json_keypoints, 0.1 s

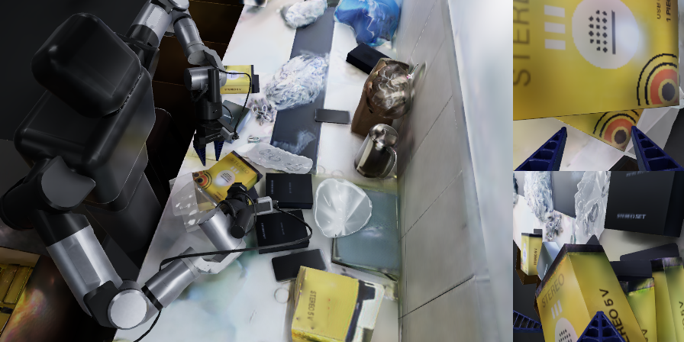R 334 70 176, 5 81 -58, 24 -58 -78, 0. L 195 169 170, 15 -54 -83, -50 -77 41, 57. Camera 491 -474 1159, -11 54 -84, 98 21 0
{"right": {"points": [328.7, -27.5, 246.0, 331.9, 75.5, 183.6, 336.7, 64.0, 168.0]}, "left": {"points": [177.3, 233.2, 269.8, 175.7, 139.3, 185.6, 214.0, 198.6, 154.2]}}

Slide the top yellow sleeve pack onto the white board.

{"right": {"points": [326.2, -27.7, 233.4, 329.6, 75.2, 171.0, 334.4, 63.7, 155.4]}, "left": {"points": [180.1, 231.3, 259.8, 178.1, 137.2, 175.8, 216.8, 197.2, 144.0]}}
